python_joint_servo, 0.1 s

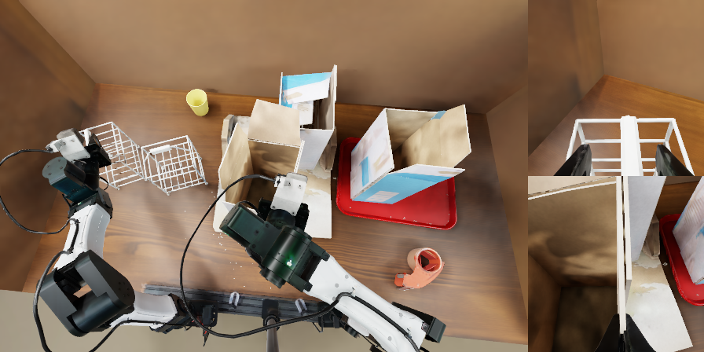R joints 55 95 104 -80 48 62, 291 -45 334, 73 -23 -65, -27 -96 3, 2. L joints 35 105 66 25 13 5, 477 520 242, 91 34 -23, 35 -94 0, 40. Camera 140 9 924, 32 0 -95, 0 -100 0
right.servo_j([0.957, 1.653, 1.810, -1.392, 0.837, 1.075])
right.gripper.move(0.002)
left.servo_j([0.610, 1.833, 1.144, 0.432, 0.219, 0.094])
left.gripper.move(0.040)

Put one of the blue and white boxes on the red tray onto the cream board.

right.servo_j([0.967, 1.634, 1.690, -1.281, 0.881, 1.109])
right.gripper.move(0.000)
